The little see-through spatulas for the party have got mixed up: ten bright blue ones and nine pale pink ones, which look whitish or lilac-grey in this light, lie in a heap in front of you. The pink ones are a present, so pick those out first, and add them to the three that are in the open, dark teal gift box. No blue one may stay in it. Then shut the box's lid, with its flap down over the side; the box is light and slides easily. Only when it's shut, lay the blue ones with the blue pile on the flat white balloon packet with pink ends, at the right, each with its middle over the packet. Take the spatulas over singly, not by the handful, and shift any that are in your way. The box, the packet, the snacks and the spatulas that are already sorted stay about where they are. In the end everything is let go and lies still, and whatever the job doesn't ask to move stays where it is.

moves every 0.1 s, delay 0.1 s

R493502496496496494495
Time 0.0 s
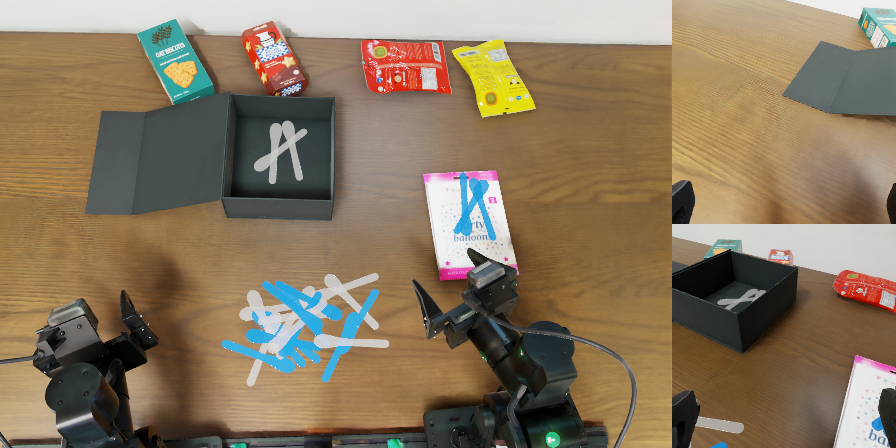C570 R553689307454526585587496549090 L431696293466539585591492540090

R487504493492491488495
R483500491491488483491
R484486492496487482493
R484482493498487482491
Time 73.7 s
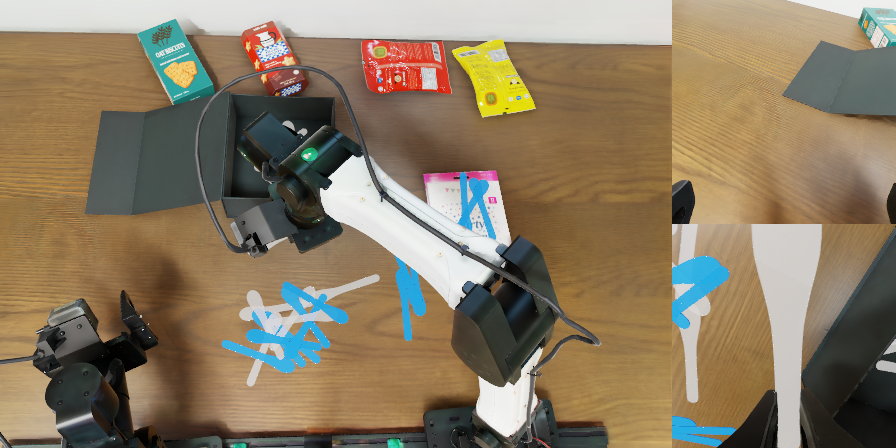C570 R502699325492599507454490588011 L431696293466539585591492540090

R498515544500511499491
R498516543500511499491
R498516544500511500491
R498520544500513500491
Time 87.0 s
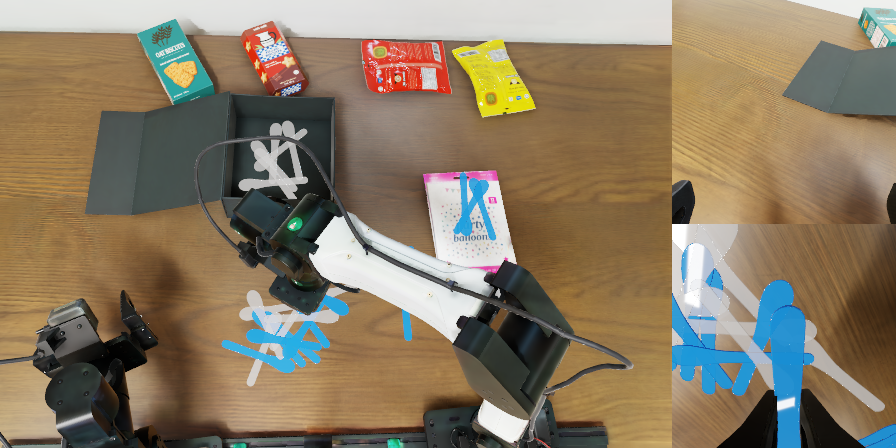C570 R506710303501600499548501588011 L431696293466539585591492540090

hold
R506489507500504500490
R512478514500507500490
R518479526501512501490
R521485532502514502490
R526495533501515501490
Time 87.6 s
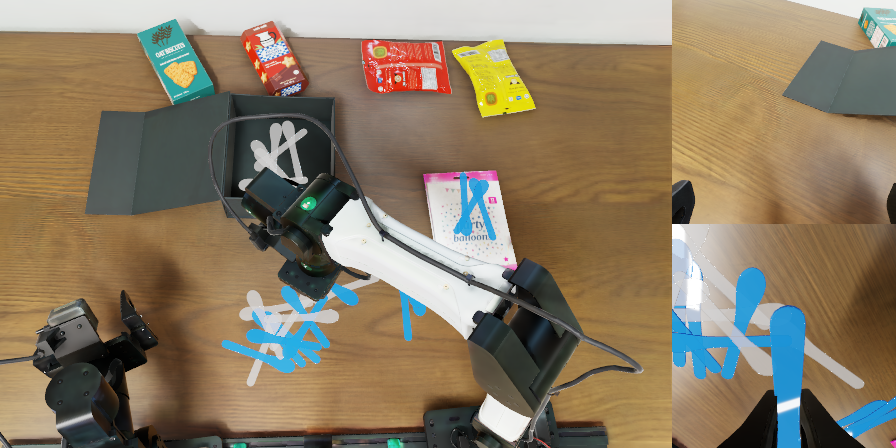C570 R510704308501600498554500584011 L431696293466539585591492540090

R528500531500514500490
R528500531500514500490
R527501532500513500490
R527503532499512500490
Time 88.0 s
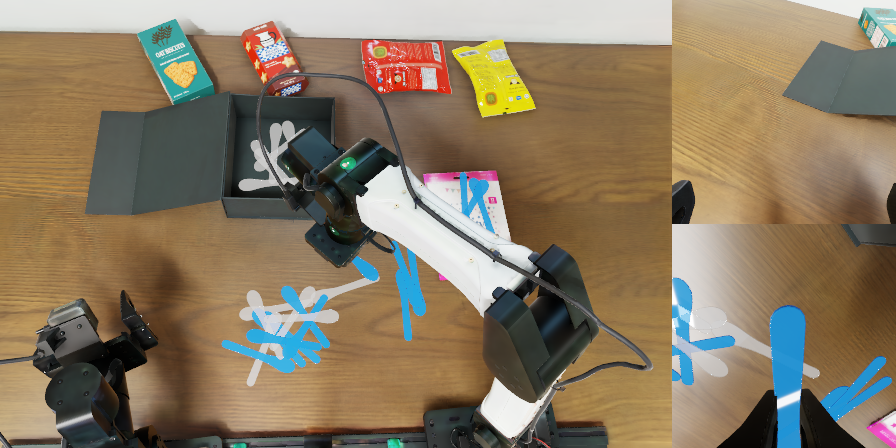C570 R519702319500600500567500574011 L431696293466539585591492540090

R527507531499512499490
R527514530498512499490
R527521529496512498490
R527526529496513498490
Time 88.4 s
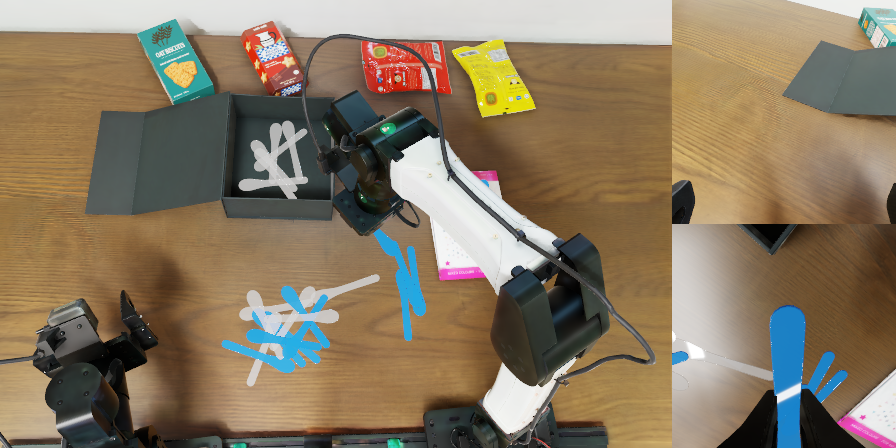C570 R529701329499600501577500563011 L431696293466539585591492540090

R525528529497513498490
R523531528497513499490
R522534527497513499490
R515528518497510499490
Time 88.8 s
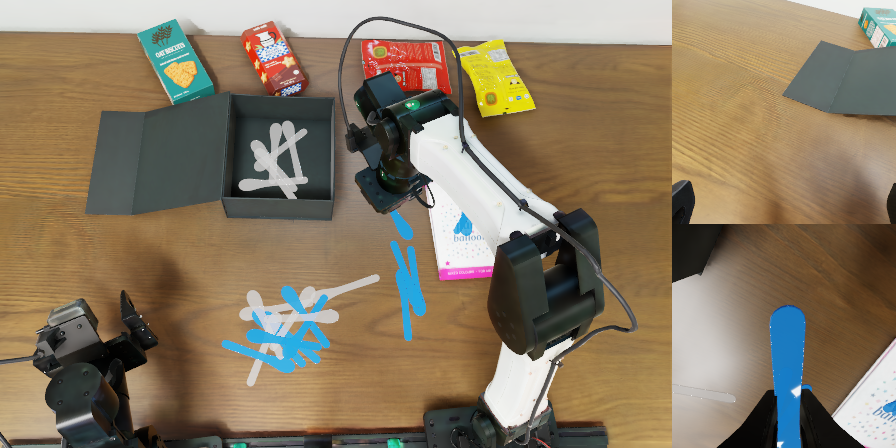C570 R537707339500600501585500553011 L431696293466539585591492540090

R512529513496509499490
R509530512497509500490
R510532513497510500491
R509528506496508499490
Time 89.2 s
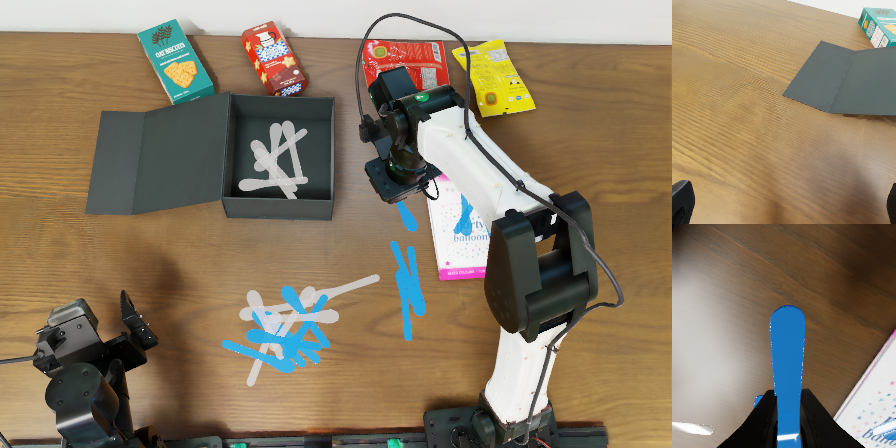C570 R541713345500600501589500545011 L431696293466539585591492540090

R506527501496506499490
R503526500497505500490
R504529498496505499490
R506531493494505498490
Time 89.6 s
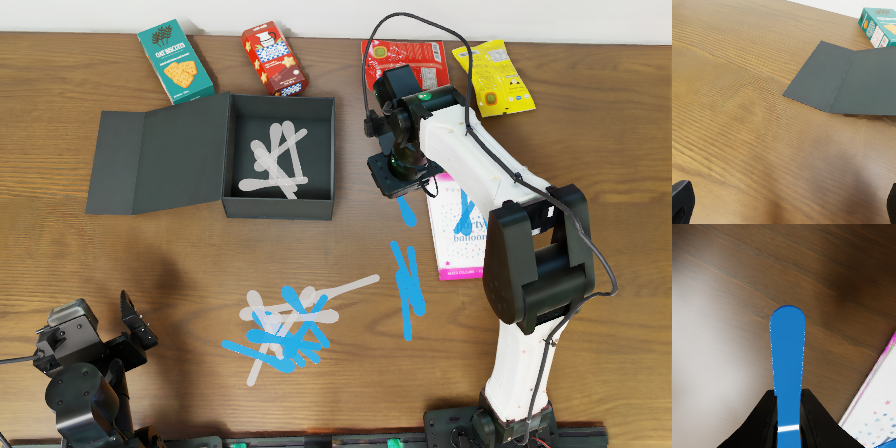C570 R542715348499600504591499542011 L431696293466539585591492540090

R507533490493505498490
R508533489492505498490
R508532489492504498490
R507531489493504498490
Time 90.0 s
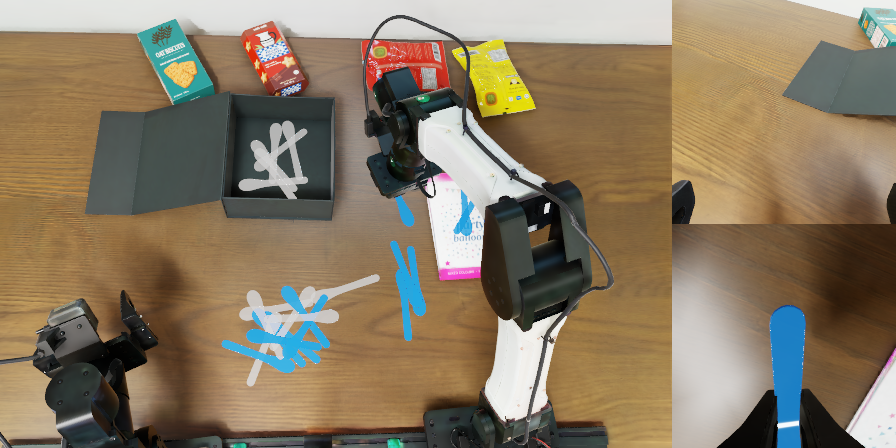C570 R542718349499600504592499539011 L431696293466539585591492540090

R506529489493503498490
R506527488493503498518
R506526488493503498518
R506525488493503498514
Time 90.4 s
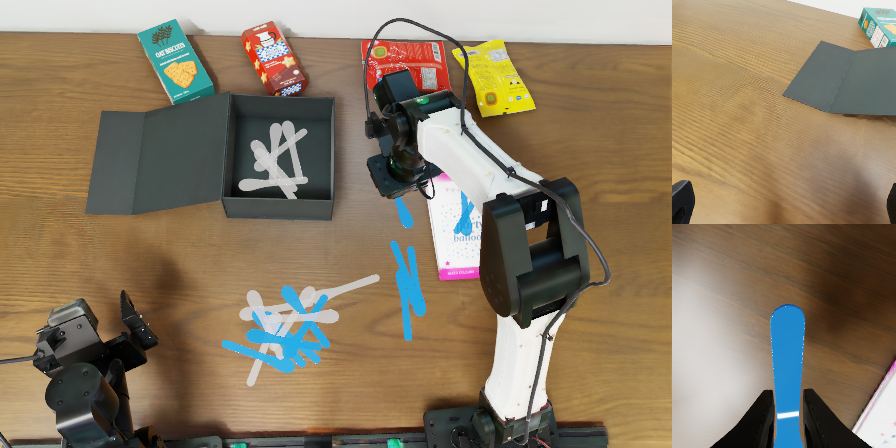C570 R542719349499600504592500539021 L431696293466539585591492540090

R506525487493502498500
R506525488493502498500
R506525488493502498500
R505519490494502499500
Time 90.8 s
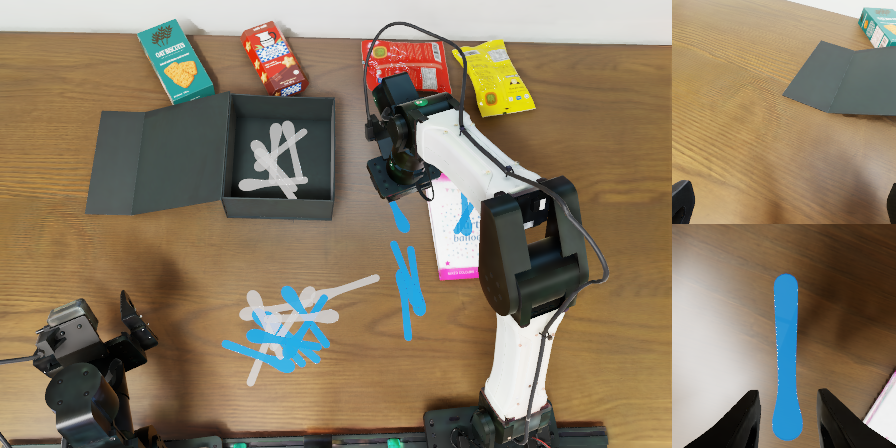C570 R543722348500600502592500538028 L431696293466539585591492540090

R503510494497502499500
R500503498
hold
hold
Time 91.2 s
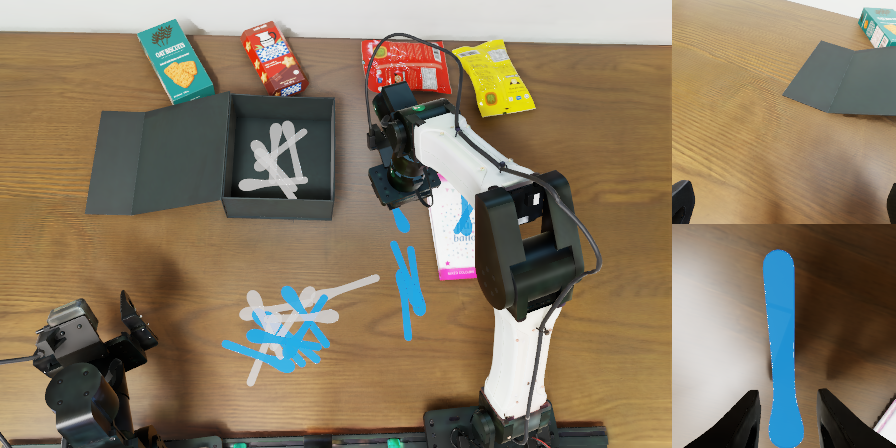C570 R544726346501600498593500536028 L431696293466539585591492540090

R499477498500493500500
R498453498500486500500
R492443497502481501500
R483439504509478505500
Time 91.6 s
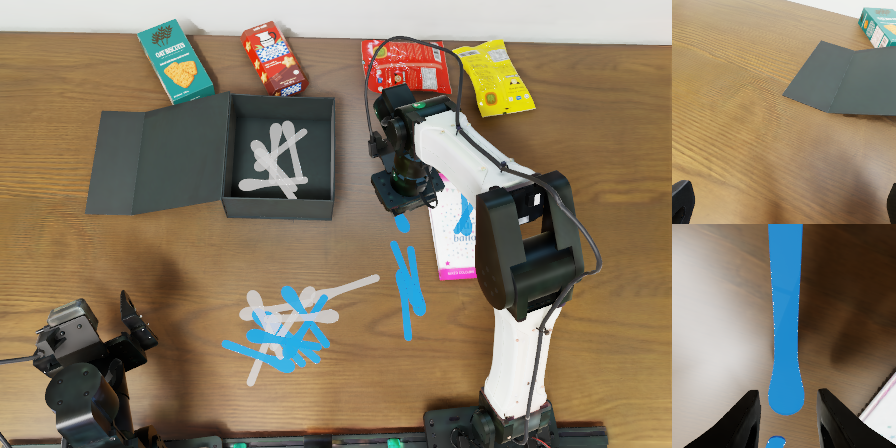C570 R545722342504599490591501541028 L431696293466539585591492540090

R479449494509475505500
R473460484508471504500
R471473474506470503500
R472483465503470502500
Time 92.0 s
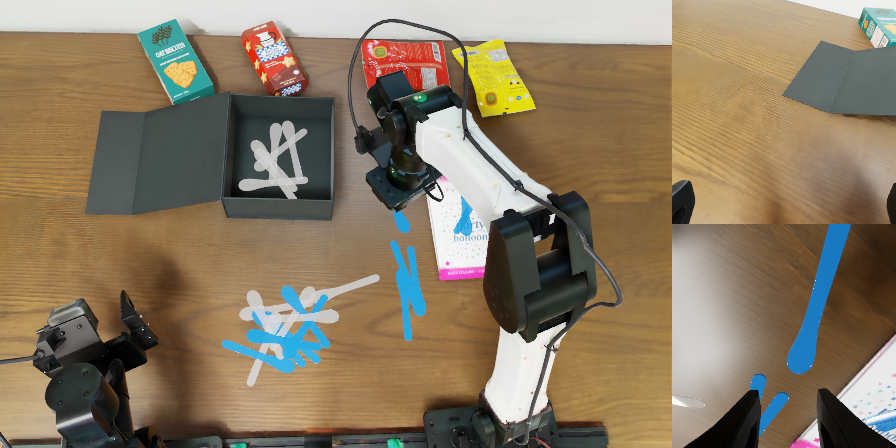C570 R540711339502600496580501560028 L431696293466539585591492540090

R474487463502471502500
R473488465503471503500
R473487465504472503500
R473487464504472503500
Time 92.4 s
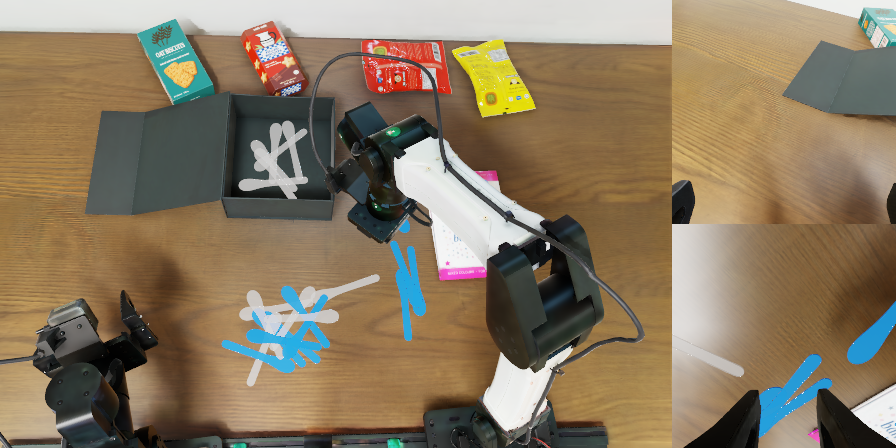C570 R533711326503600495560502580028 L431696293466539585591492540090

R474488464503472503505
R474488464503472503505
R474489464503472503500
R474489464503472503500
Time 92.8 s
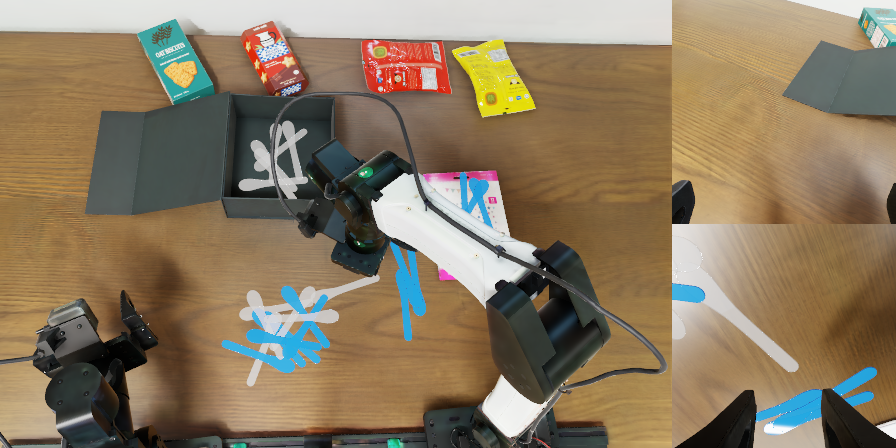C570 R525711314504600496536503593032 L431696293466539585591492540090

R475490465503472503500
R476491466502472503500
R483490478502480503500
R485493481502483504500
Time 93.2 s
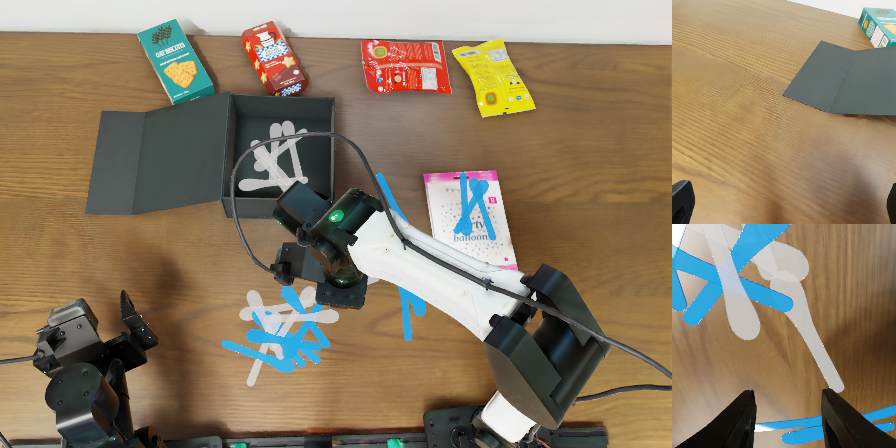C570 R518711303505600496510503599032 L431696293466539585591492540090

R486496482502485504500
R487496482502486503500
R493499487502490503500
R498501492502494503500
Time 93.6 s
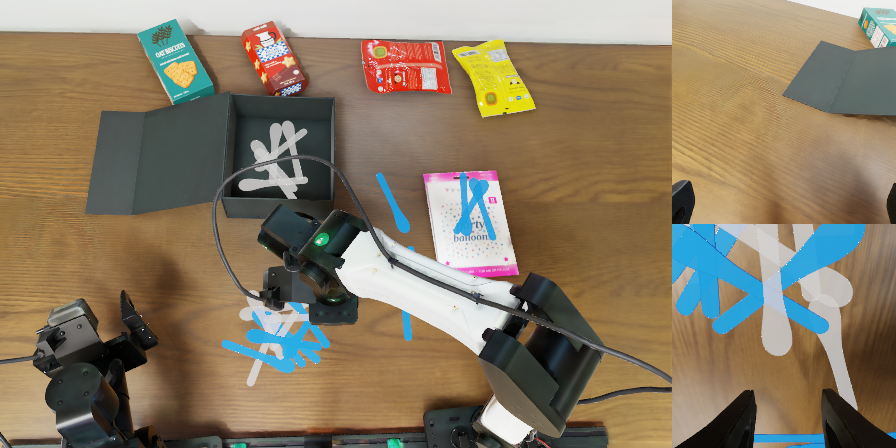C570 R515713298504600497498503600032 L431696293466539585591492540090

R501501493502496503500
R500499495502496503500
R499497495502496503500
R498497496502496503500
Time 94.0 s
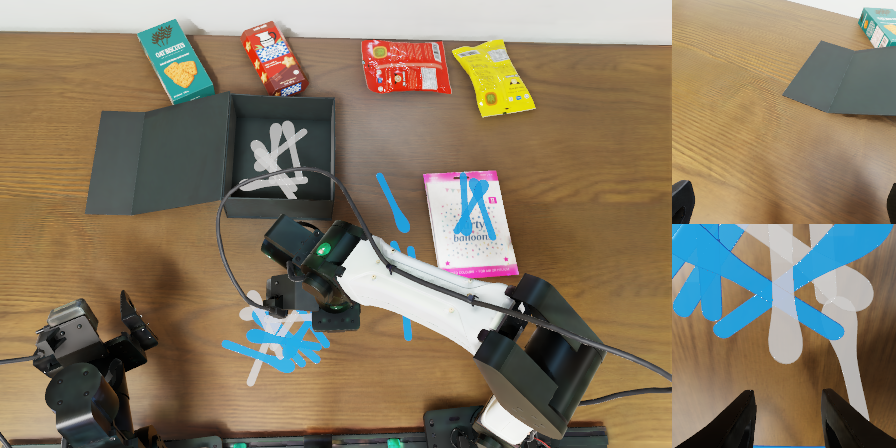C570 R516716296505600497497503600032 L431696293466539585591492540090

R498497496502496503500
R498498496502496503500
R497495496502496503500
R496492497502496503500
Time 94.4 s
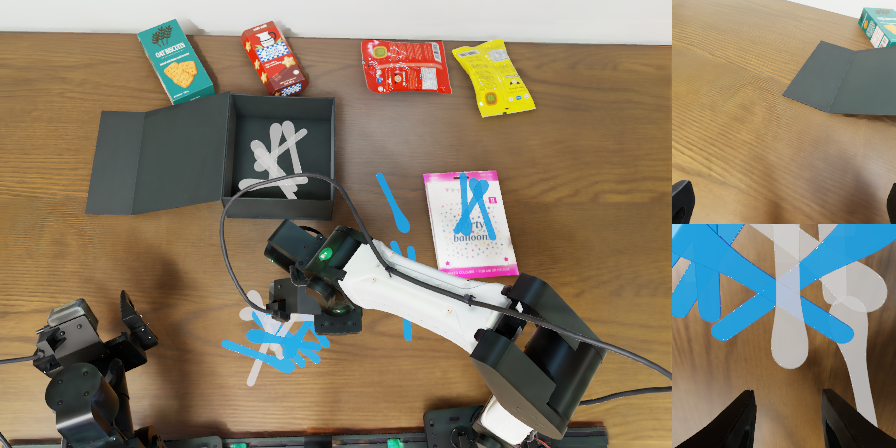C570 R517719296505600497497504600032 L431696293466539585591492540090

R495491498502496504500
R495490498503496504500
R495490498502497503500
R495490498502497503500
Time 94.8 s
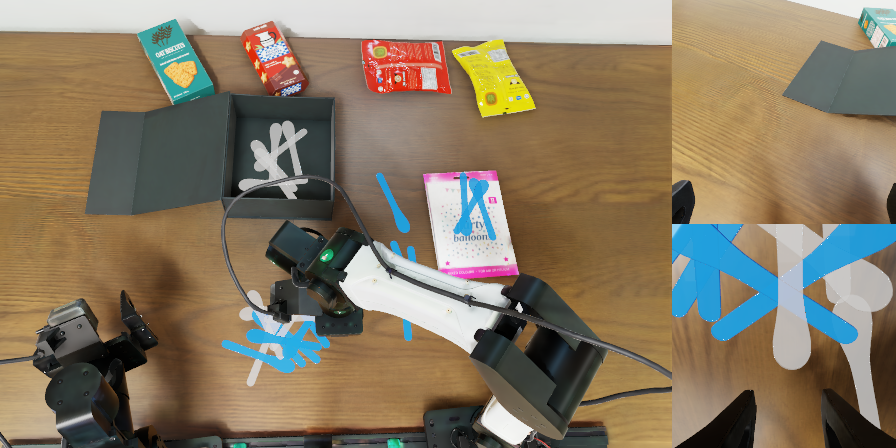C570 R518719295504600497496503600032 L431696293466539585591492540090

R495492499502497503500
R497494500501498502500
R498497500
hold
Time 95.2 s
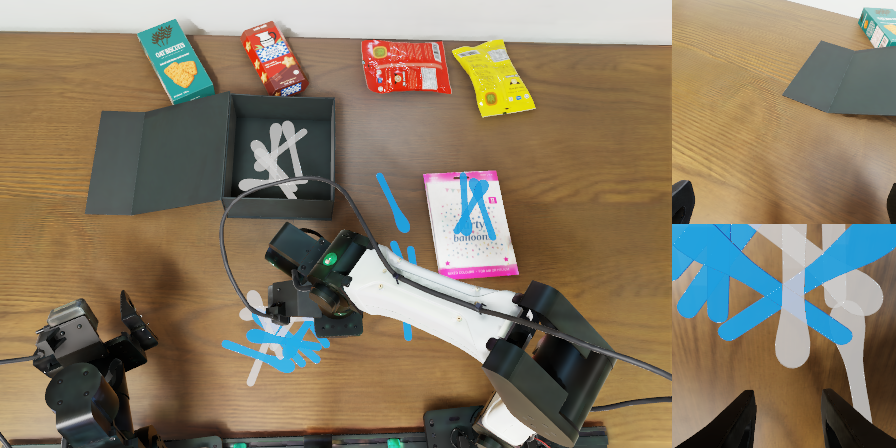C570 R516717295502600499494501600032 L431696293466539585591492540090

hold
hold
R497513500
R496526500
R500535498
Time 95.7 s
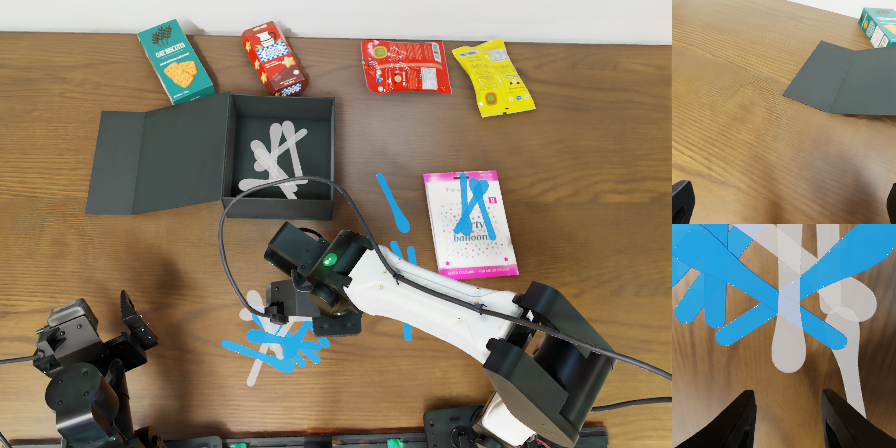C570 R515717296499600501493499600032 L431696293466539585591492540090

R508540494497501495500
R509533493497501495500
R508525494497501496500
R507518495497501496500
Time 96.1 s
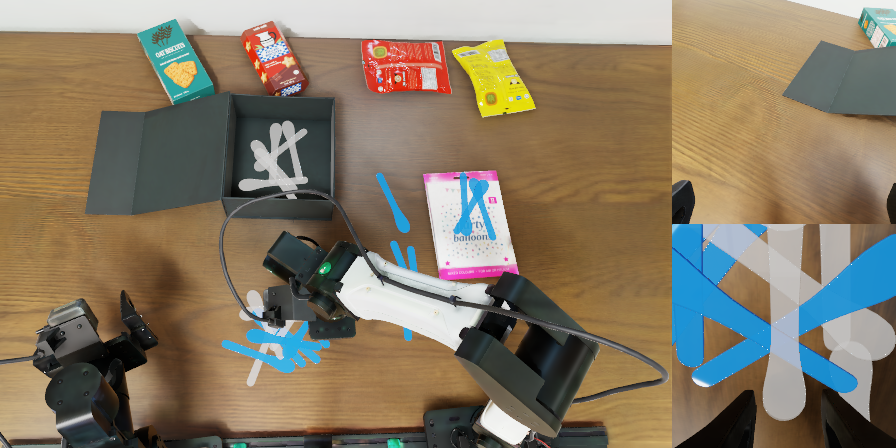C570 R514726296498600501492499600032 L431696293466539585591492540090

R507514496497501496500
R507512496498501496500
R507511496498501497500
R507511496498501497500
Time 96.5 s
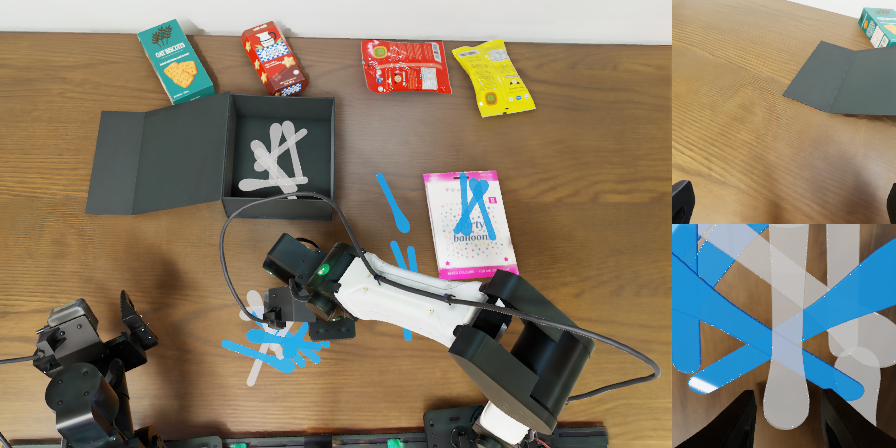C570 R514727296499600501492499600032 L431696293466539585591492540090

R507511496498501497500
R506510497498501497468
R506509497498501497468
R506509493496501497481
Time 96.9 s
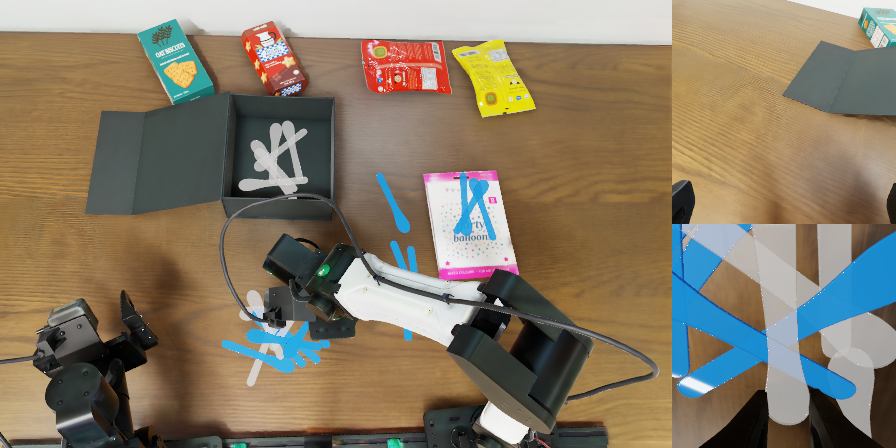C570 R514728297499600503492497600020 L431696293466539585591492540090

R506509493496501497481
R504498494496501498481
R502487495496501498490
R501464496496501498490
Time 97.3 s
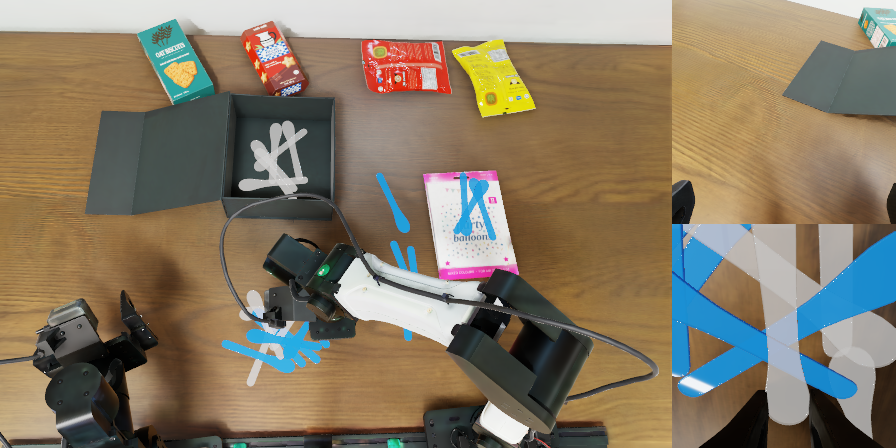C570 R516728296502600501492499600020 L431696293466539585591492540090

R491442503
R482425509503501508490
R480418510505501510490
R482441509505501510490
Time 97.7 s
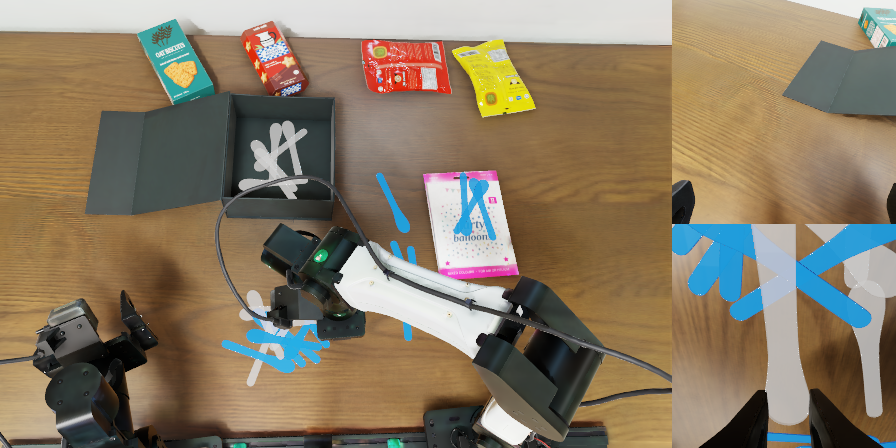C570 R519713294510599496492505600020 L431696293466539585591492540090

R485467507504501509490
R491483503502501506490
R493486502501501505490
R493486502501501505490
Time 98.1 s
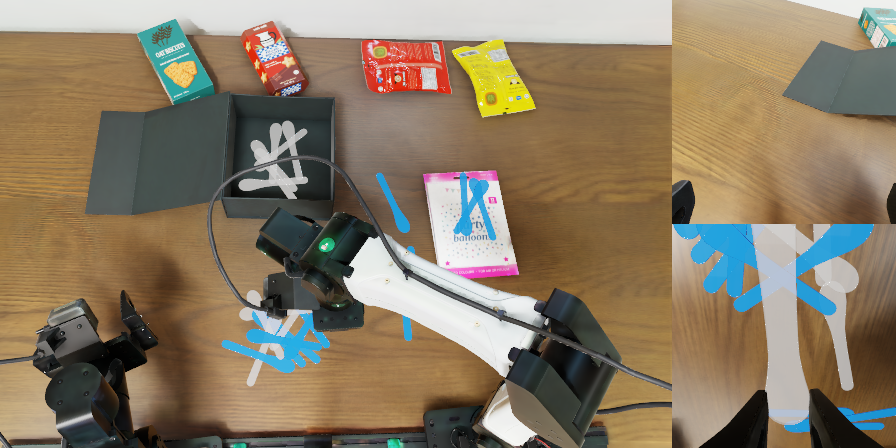C570 R516705295506600498492502600020 L431696293466539585591492540090

R492486502501501505490
R493488502501501505490
R495490502501501504490
R497494501
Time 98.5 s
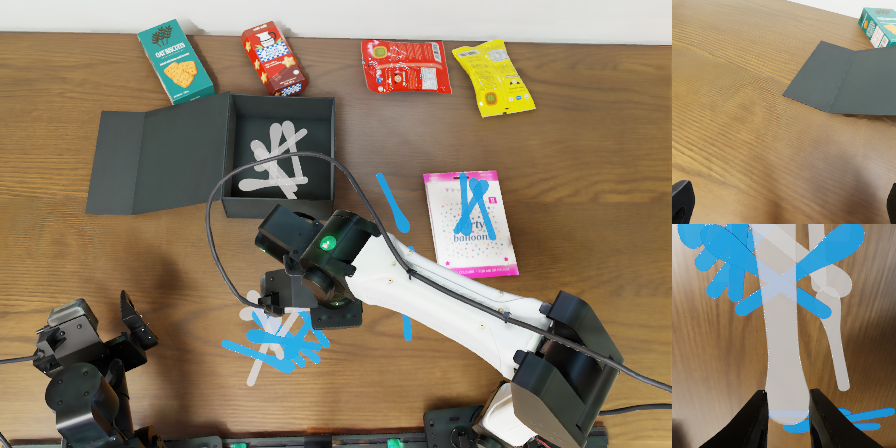C570 R515703296503600499493501600020 L431696293466539585591492540090

R499497501
hold
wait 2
R496500514501503501490
R492500528502507502490
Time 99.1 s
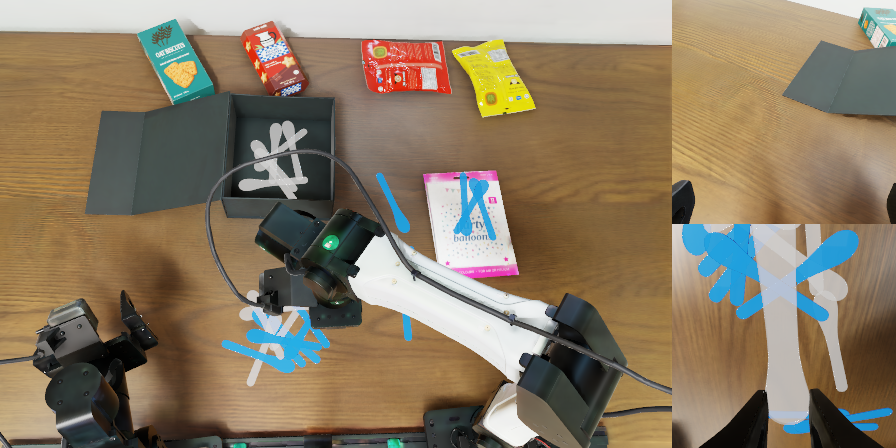C570 R514701296501600499493501600020 L431696293466539585591492540090

R490502540502511502490
R492509543500512500490
R492513543500512499490
R491512543500512500490
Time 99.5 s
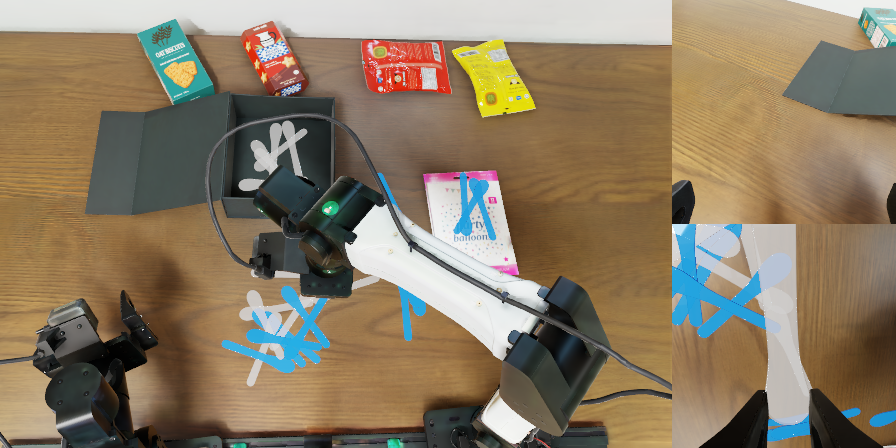C570 R510699308497600503503498600020 L431696293466539585591492540090

R491511543501513500490
R491511544501513501490
R492512543501513501490
R492513543500513500490
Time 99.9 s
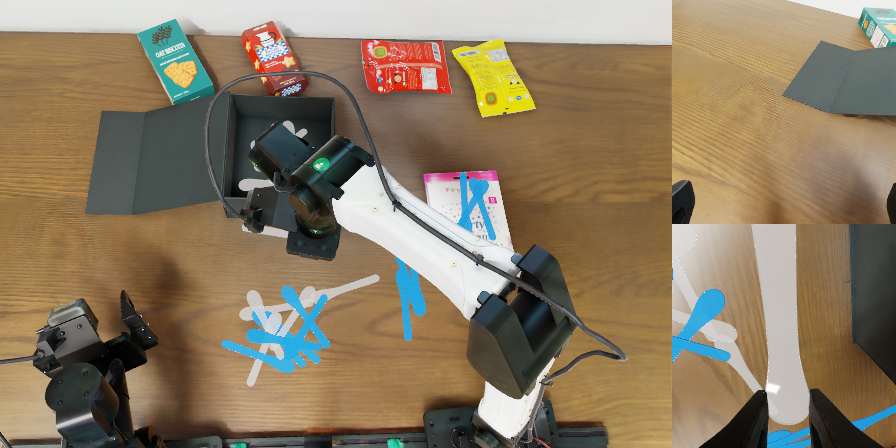C570 R506699321494600506516495599020 L431696293466539585591492540090

R492513543500513500490
R492514543500513500490
R494515543499513500490
R494515543499514500490
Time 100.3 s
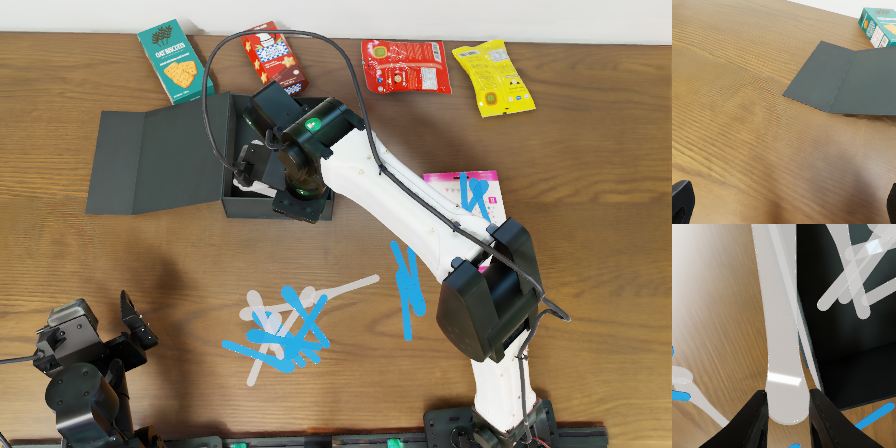C570 R501698336491599510529493595020 L431696293466539585591492540090

R494518543500515500490
R493520543500516501490
R496531536497516498490
R499542531494516496490
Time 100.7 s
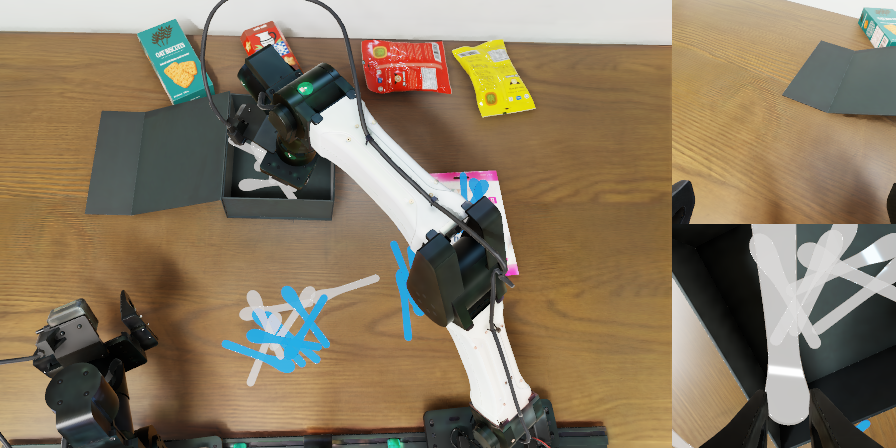C570 R497699349489598514543492590020 L431696293466539585591492540090

R502551519492514495490
R504552510492512495490
R506545504493510495490
R505532503495507496490
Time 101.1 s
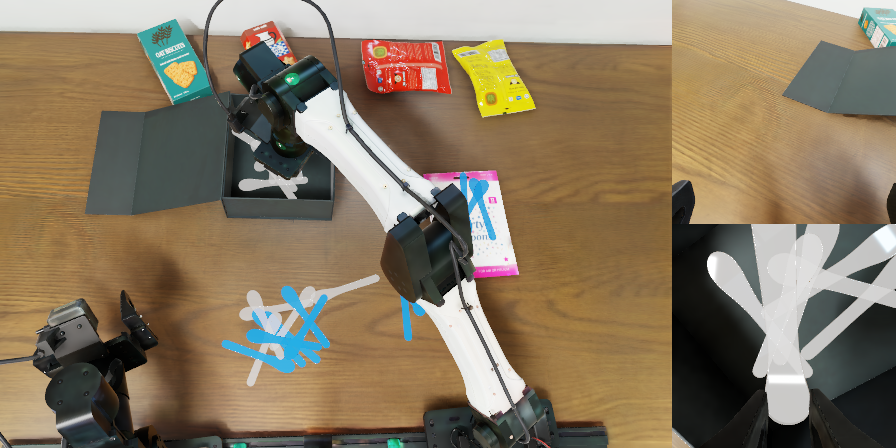C570 R496709355493599509553496584020 L431696293466539585591492540090

R505529503496505497490
R506530503496504497490
R506532502496504496490
R507535501495504496490
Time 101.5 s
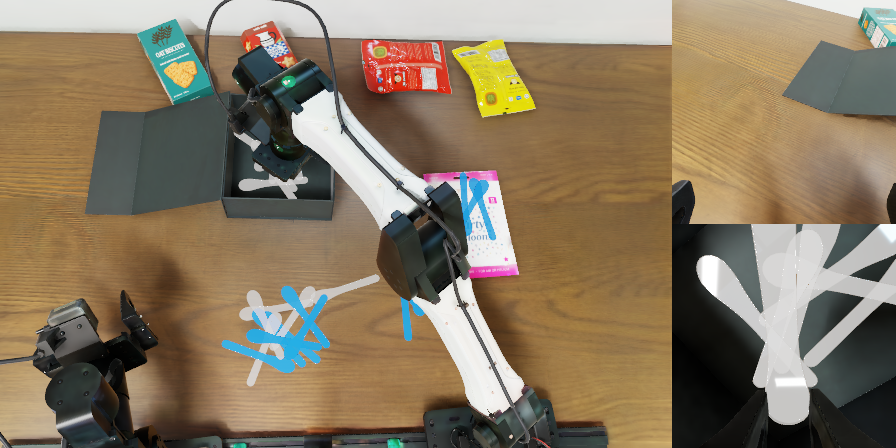C570 R496712355494599508557497582020 L431696293466539585591492540090

R507535501495504496490
R507534500495503496490
R508533500495503496490
R508533500495502496490
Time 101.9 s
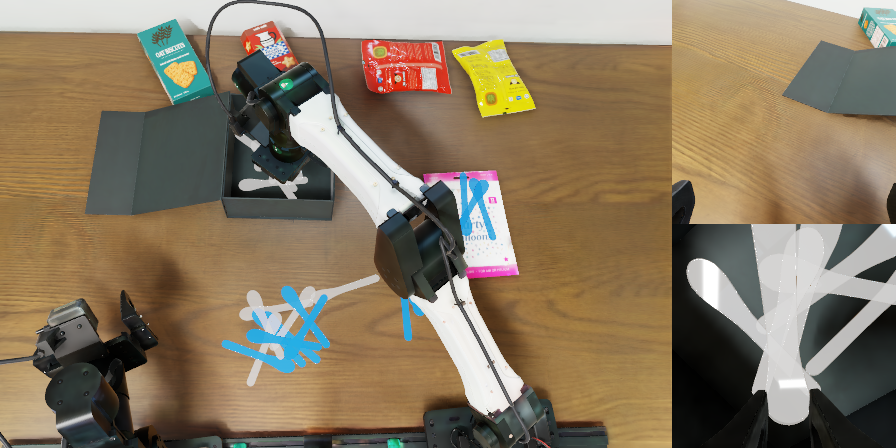C570 R496715355494600507559498581020 L431696293466539585591492540090

R508532499496502496490
R508530499496502496514
R509530497495501495514
R510528497495501495512
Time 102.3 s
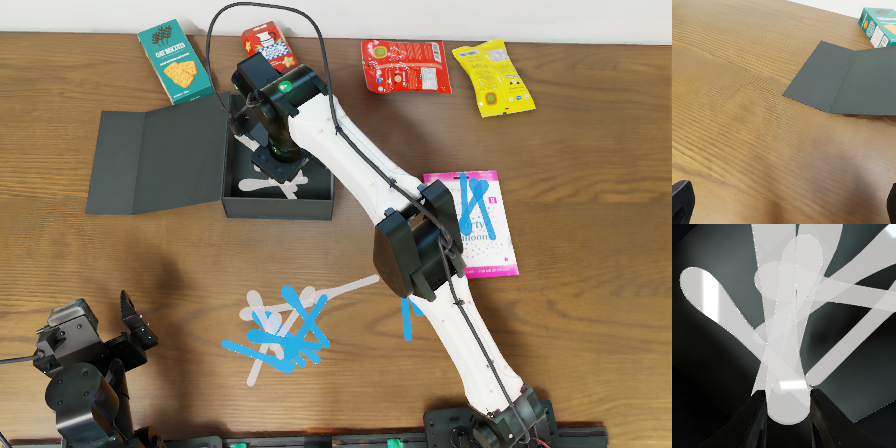C570 R495717356494600508559497580027 L431696293466539585591492540090

R510528497495501495500
R510527497495501495500
R510527497495501495500
R509524497496501496500
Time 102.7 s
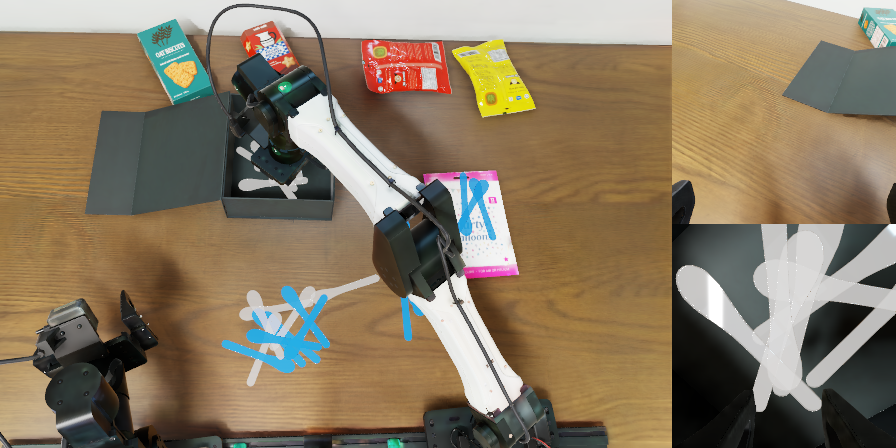C570 R496719356495600506560498580033 L431696293466539585591492540090

R507515498497501497500
R503506500
hold
R500498501
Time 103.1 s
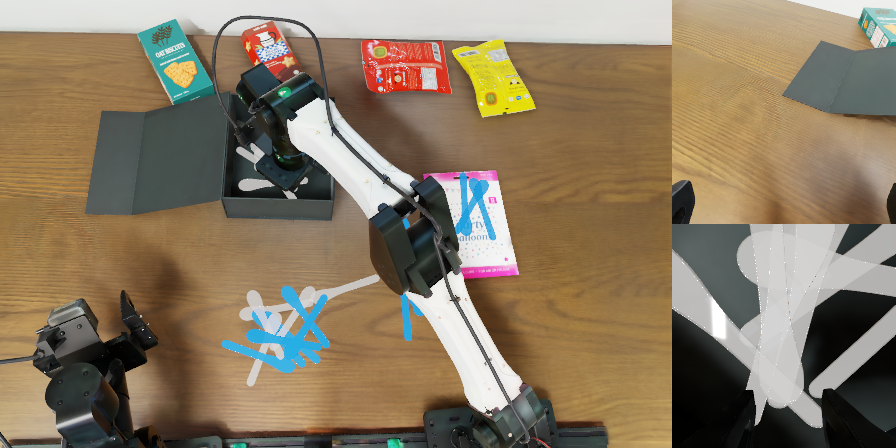C570 R498724355498600502560499580033 L431696293466539585591492540090

R500497501
R500498501
R500498501
R499498501
R499498501
R499498501
R499497501
R499497501
R499498501
R499498501
R499498501
R500498501
R500498501
R499498501
R499498501
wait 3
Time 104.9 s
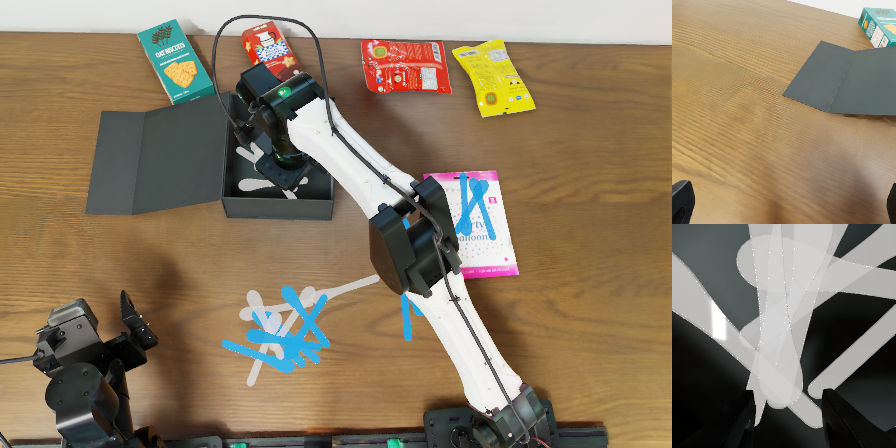C570 R498724355498600503560499580033 L431696293466539585591492540090

R500476500503506503500
R500452500506512506500
R500435497509516509500
R500424493511518511500
R501438484506520507500
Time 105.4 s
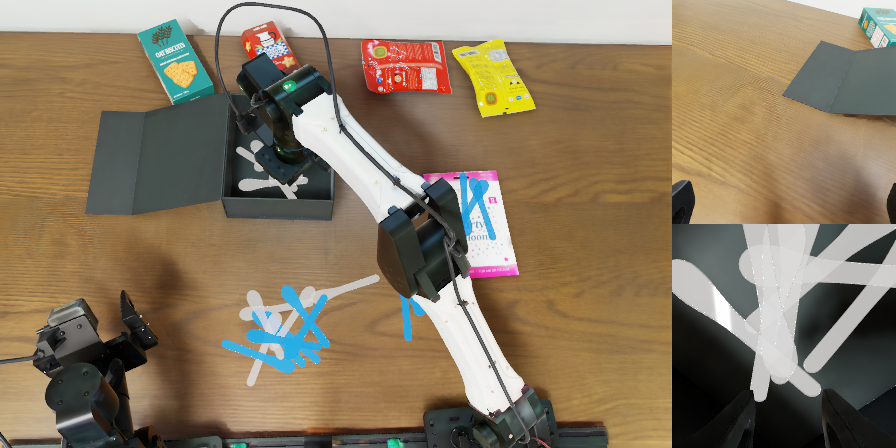C570 R498713355493599508568498573033 L431696293466539585591492540090

R502459475500522502500
R503483466493524498500
R500491460491524496500
R498491457492524496500
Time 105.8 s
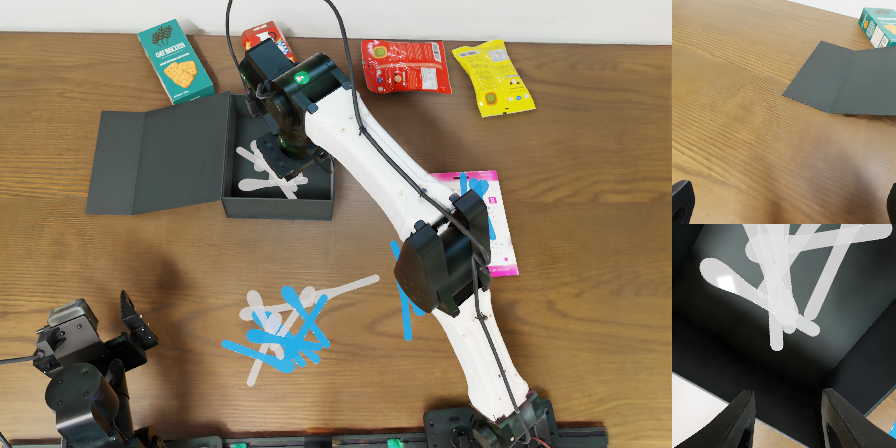C570 R499701349494599509583500556033 L431696293466539585591492540090

R500491456492525496500
R501492454494526497500
R502494453495526498500
R502496451497526500500
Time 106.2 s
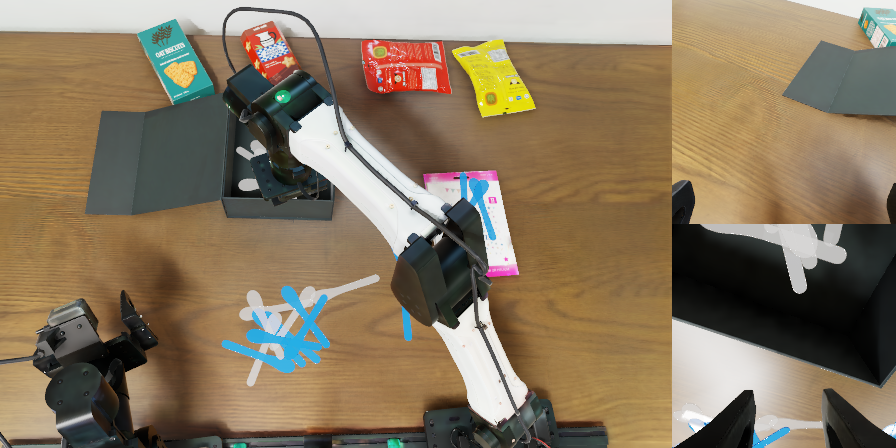C570 R500702336502600500594498534033 L431696293466539585591492540090

R501498452499526501500
R502500450500527501500
R502502450500527501500
R502504450500527501500
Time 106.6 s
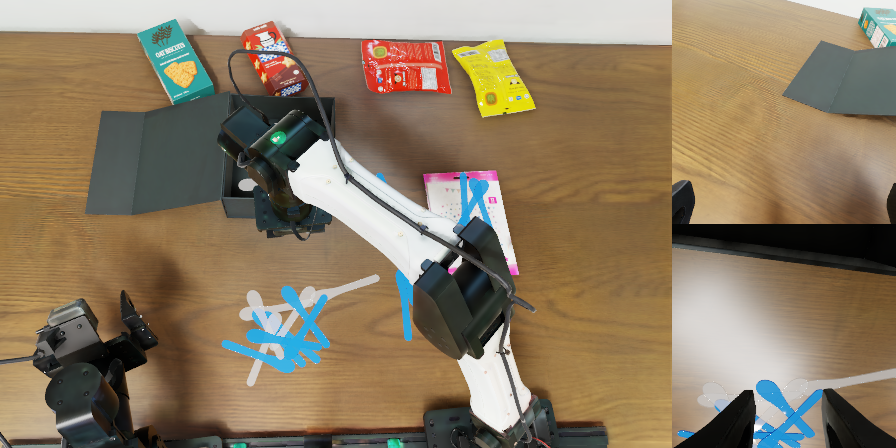C570 R500703322503600499599497510033 L431696293466539585591492540090

R503504450499527501500
R504505450499527501505
R504506451499527501505
R504506452499528501500
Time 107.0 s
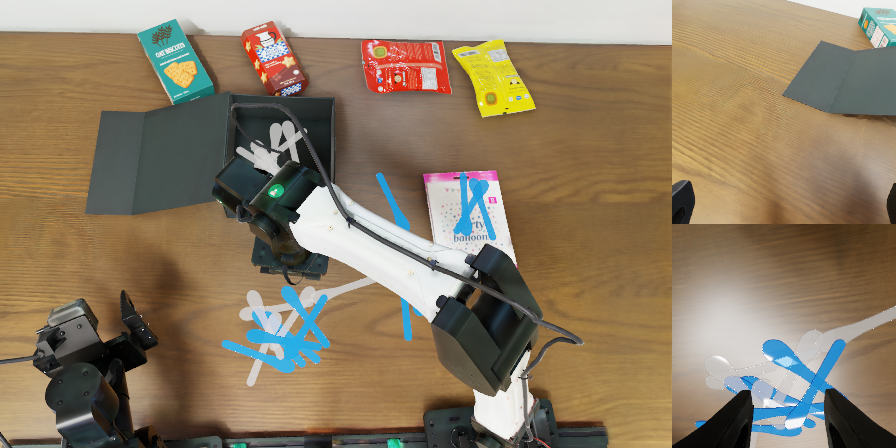C570 R501705308503600500599497485036 L431696293466539585591492540090

R505507453499529501500
R505504467499522501500
R505506471499518501500
R504509473500515501500
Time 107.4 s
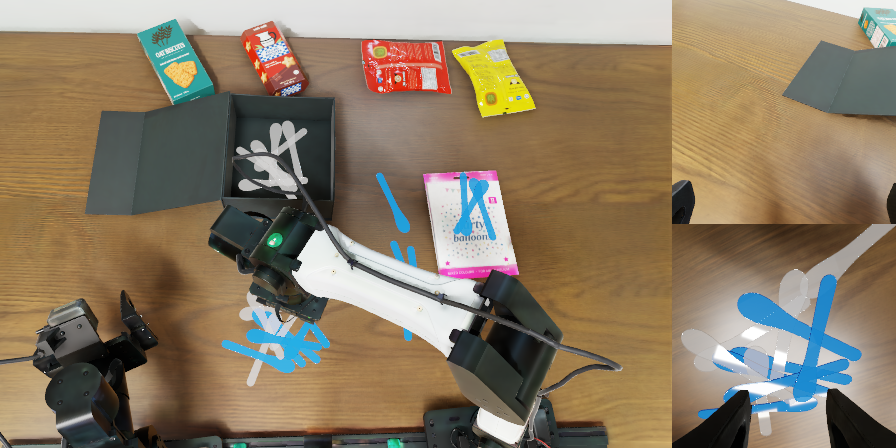C570 R501708297502600500592498461037 L431696293466539585591492540090

R505510473499512500500
R507511479499508500500
R509511486499505500500
R510511488
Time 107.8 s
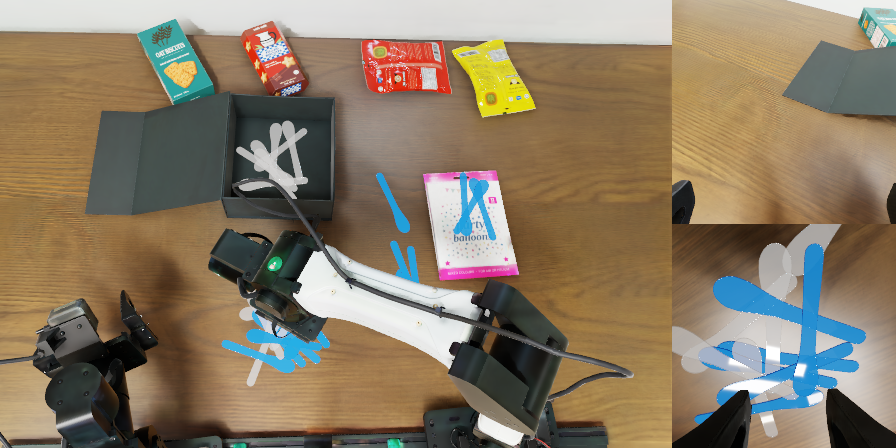C570 R502711292502600500587498451037 L431696293466539585591492540090

R509509489
R508507489
R508507489
R508507489
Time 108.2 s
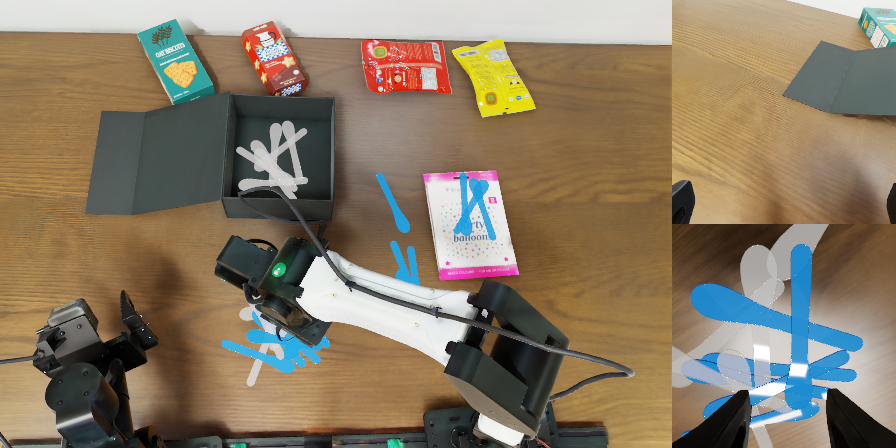C570 R503715291503600500586498449037 L431696293466539585591492540090

R508507489
R507504490
R506501490
R505500491
